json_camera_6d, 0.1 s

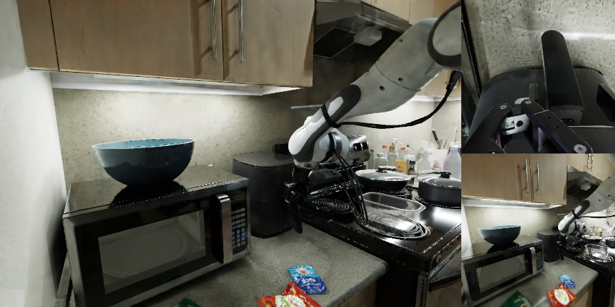R 243 197 861, -15 93 34, -83 7 -55, 66. Camera 468, -3 -99 -15
{"arm": {"position": [0.243, 0.197, 0.861], "rotation": [0.534, 0.367, -0.761, -0.832, 0.069, -0.550], "gripper": 0.066}}

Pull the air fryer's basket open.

{"arm": {"position": [0.243, 0.198, 0.868], "rotation": [0.535, 0.375, -0.757, -0.836, 0.105, -0.538], "gripper": 0.026}}
